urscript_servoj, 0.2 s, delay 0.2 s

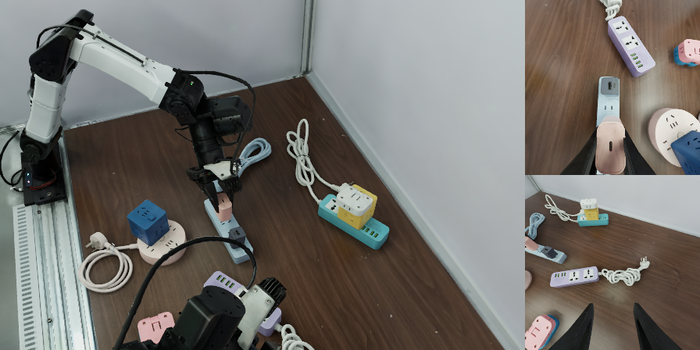R joints 25 63 48 -27 0 0, 304 -258 187, 68 31 -67, 42 -91 0, 51. L joints -32 115 87 -40 30 45, 350 87 89, 2 -59 -80, -99 -11 6, 27. Camera 185 -572 896, 24 64 -73, 94 -35 0
servoj([0.4399, 1.1033, 0.8460, -0.4671, -0.0038, 0.0043]) # right
rq_move(117) # right
servoj([-0.5521, 2.0137, 1.5205, -0.6895, 0.5153, 0.7902]) # left
rq_move(182) # left

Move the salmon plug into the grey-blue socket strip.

rq_move(115) # right
servoj([-0.5455, 2.0235, 1.5007, -0.6688, 0.5215, 0.7844]) # left
rq_move(255) # left
